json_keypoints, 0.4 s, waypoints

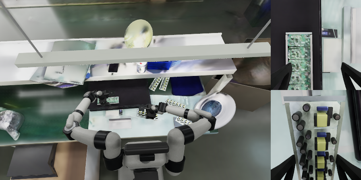R 352 -69 110, 5 38 -92, 99 -14 -1, 62. L 476 228 145, -1 -46 -89, -100 0 2, 79. Camera -114 50 1323, 50 -3 -87, -7 -100 0
{"right": {"points": [346.8, -115.0, 220.2, 311.7, -63.1, 110.0, 392.7, -74.6, 109.2]}, "left": {"points": [477.4, 283.5, 251.7, 426.4, 228.0, 146.0, 525.2, 228.1, 144.5]}}

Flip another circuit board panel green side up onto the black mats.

{"right": {"points": [364.7, -146.8, 243.6, 332.2, -49.5, 170.1, 409.9, -56.2, 168.3]}, "left": {"points": [429.7, 261.9, 231.1, 378.3, 163.0, 164.2, 478.2, 162.1, 163.3]}}
